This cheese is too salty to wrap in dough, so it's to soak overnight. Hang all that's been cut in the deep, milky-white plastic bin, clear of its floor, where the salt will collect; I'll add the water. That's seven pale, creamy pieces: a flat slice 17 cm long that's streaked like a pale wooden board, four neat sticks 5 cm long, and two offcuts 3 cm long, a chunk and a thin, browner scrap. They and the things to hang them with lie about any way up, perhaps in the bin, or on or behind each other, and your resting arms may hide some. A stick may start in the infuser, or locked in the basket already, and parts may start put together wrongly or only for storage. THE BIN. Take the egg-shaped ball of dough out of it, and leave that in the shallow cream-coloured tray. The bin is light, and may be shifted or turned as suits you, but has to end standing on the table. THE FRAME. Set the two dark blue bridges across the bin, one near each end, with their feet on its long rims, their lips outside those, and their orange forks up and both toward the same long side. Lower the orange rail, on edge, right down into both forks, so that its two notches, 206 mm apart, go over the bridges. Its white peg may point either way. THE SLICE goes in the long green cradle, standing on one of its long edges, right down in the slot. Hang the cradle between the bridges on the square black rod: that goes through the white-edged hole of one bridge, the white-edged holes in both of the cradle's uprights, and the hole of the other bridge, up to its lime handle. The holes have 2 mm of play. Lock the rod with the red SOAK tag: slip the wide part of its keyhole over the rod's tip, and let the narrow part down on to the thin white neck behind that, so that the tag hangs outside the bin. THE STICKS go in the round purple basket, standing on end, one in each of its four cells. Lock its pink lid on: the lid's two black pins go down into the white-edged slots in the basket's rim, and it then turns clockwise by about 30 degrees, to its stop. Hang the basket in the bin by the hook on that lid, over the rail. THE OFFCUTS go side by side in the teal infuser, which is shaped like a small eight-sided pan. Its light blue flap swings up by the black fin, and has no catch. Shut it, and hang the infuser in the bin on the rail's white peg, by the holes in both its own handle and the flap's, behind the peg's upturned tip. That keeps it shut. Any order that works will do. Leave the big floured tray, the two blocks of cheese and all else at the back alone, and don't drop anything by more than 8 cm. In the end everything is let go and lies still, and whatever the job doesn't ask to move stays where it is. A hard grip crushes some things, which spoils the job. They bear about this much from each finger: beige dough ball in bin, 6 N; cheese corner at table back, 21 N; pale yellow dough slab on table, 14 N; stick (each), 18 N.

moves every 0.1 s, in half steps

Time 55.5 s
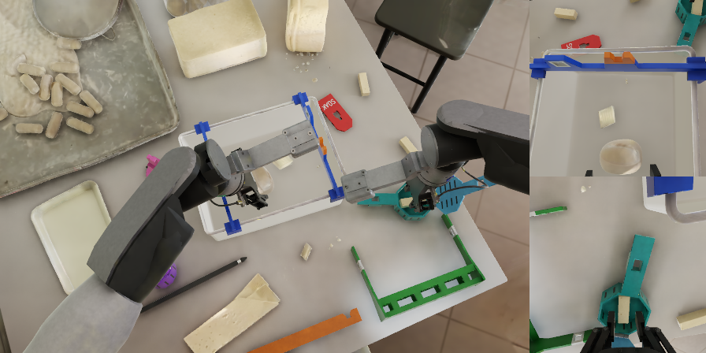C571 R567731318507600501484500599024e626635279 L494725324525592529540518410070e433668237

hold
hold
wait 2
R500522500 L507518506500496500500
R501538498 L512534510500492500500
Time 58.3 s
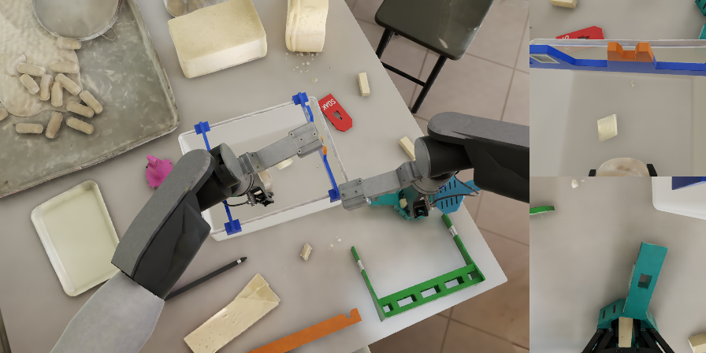C571 R567741318507600501484500599015e624638281 L497736328524592530544518412062e440673238

R500500500500500500495
hold
hold
R500500500500500500508
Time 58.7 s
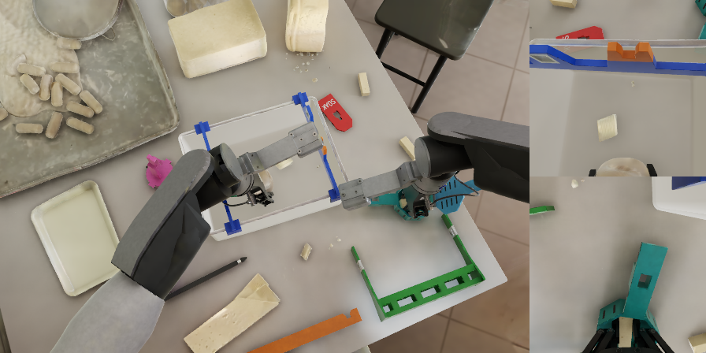C571 R567741318507600501484500599014e624638281 L497736328524592530544518412062e440673238

hold
hold
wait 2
R496466499 L500480500
R492432498499500502500 L500458500
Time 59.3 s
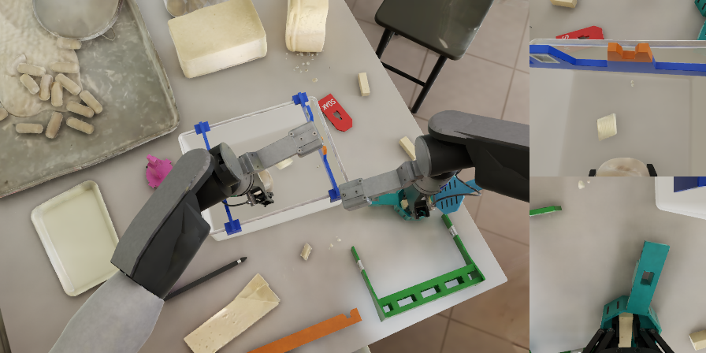C571 R567737316507600500484501599014e624637280 L497734327523593530544517412062e440672238

R471424500503500511500 L501450502
R453434497503502518500 L501454502
R449442489501502519500 L501460502
R468464495501502511500 L501472502
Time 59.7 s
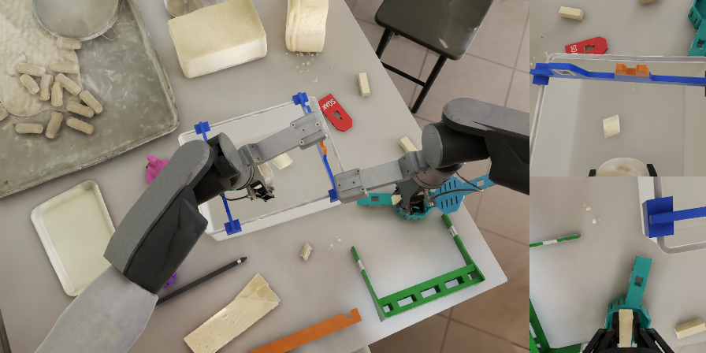C571 R559725315497600500485499599014e627634277 L497727328523593530544517412062e438669239

R451456490501504517500 L499462502
R423440480500504527500 L500448500
R418444480502502530500 L501442504
R430462484501502525500 L501448502
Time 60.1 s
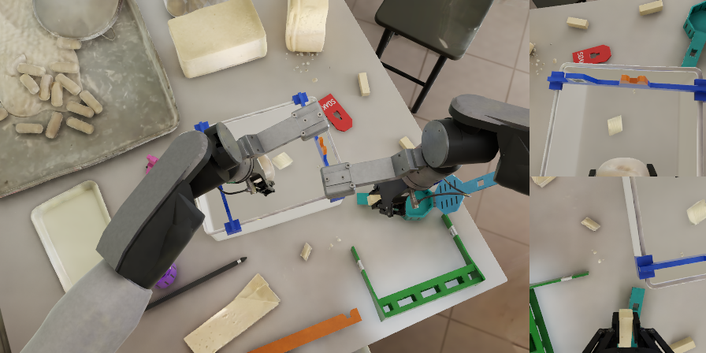C571 R545716311480598500488497599014e628634276 L497718328523593530544517412062e436665241

R435472481500504523500 L499452502
R456480487500502515500 L499466502
R454488485499500516500 L499464502
R439488482500502523500 L500456500
